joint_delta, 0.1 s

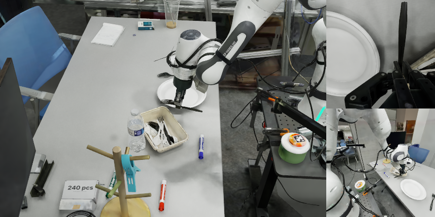R joints 25 26 -20 -127 13 156 7, 573 30 85, 9 -4 -100, 21 98 -3, 13. Camera 579 1131 1071, 4 -74 -68, -100 -6 0

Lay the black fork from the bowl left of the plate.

R452463541457496483344488
